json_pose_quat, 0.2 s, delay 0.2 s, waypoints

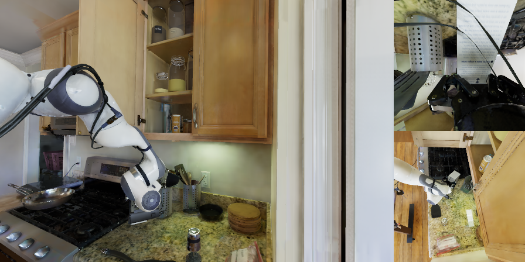R 693 193 176, 57 77 -28, -80 60 2, 65. Camera 48 -461 519, 90 43 1, 43 -90 2
{"arm": {"position": [0.693, 0.193, 0.176], "rotation": [0.532, -0.355, 0.717, 0.277], "gripper": 0.065}}

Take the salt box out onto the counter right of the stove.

{"arm": {"position": [0.706, 0.194, 0.138], "rotation": [0.538, -0.356, 0.716, 0.268], "gripper": 0.026}}
